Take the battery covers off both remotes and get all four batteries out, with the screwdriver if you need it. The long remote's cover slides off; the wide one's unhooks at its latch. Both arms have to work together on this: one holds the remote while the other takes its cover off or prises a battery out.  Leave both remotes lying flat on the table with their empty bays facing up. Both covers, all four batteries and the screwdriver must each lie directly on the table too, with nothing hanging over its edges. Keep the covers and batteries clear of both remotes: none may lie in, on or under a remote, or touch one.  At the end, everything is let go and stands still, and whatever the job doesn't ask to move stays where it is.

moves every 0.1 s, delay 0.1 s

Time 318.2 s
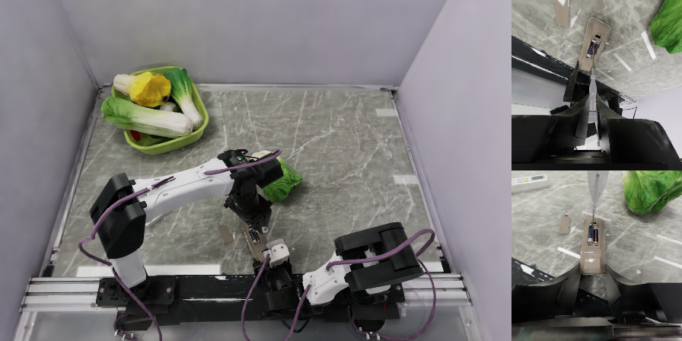C560 R506739324459529586590499543049 L510709333516599495571493571014

L500486505485504494490
L501491502488504495490
L502494499491504496490
L503496497493504497490
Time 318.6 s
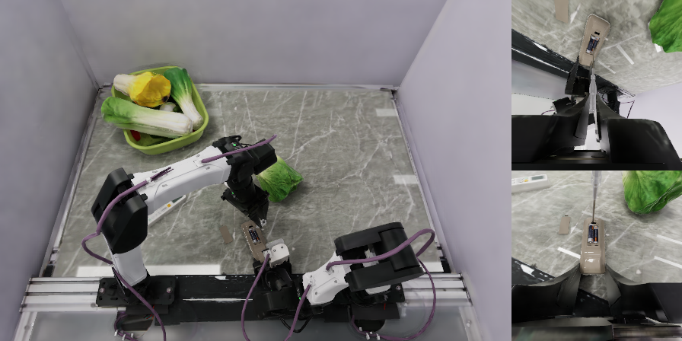C560 R506739324459529586590499543049 L509705335520597486571496571014

L504497497494503498490
L504497499495503498490
L505497500496502498490
L504498501497502498490
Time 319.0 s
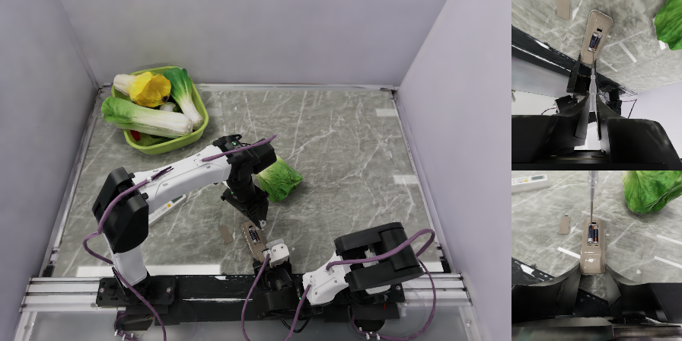C560 R506739324459529586590499543049 L509705334520596483572497569014

L502498500
hold
hold
hold
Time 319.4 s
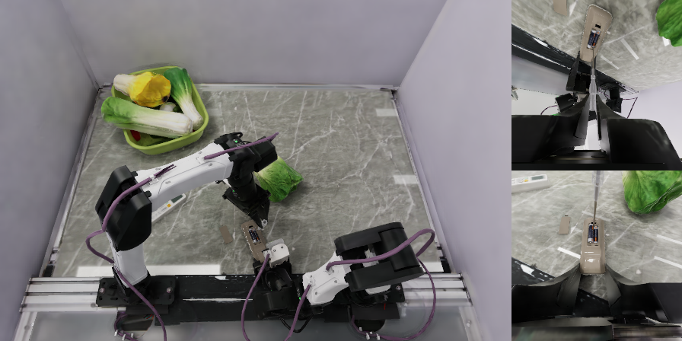C560 R506739324459529586590499543049 L510704334522596480573498568014

hold
hold
L499505501495499496490
L499508501492499493490
L498511501489499491490
